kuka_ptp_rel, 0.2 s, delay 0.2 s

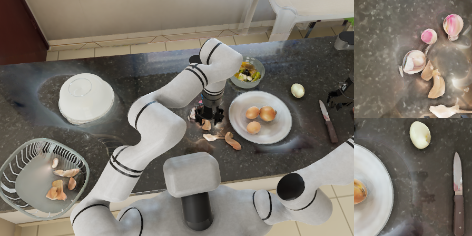R joints 65 21 -142 -45 -64 -111 171, 273 -478 163, 0 -1 -100, -12 -99 1, 20. L joints 34 89 22 35 8 88 -221, 309 -92 99, 8 -3 -100, -14 -99 2, 42. Camera -137 69 883, 52 -7 -85, -13 -99 0

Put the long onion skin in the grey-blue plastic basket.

R: GRIP(20.1)
L: PTP_REL {A1 1.05, A2 1.12, A3 0.24, A4 -1.10, A5 0.29, A6 -0.88, A7 0.12}
L: GRIP(43.5)
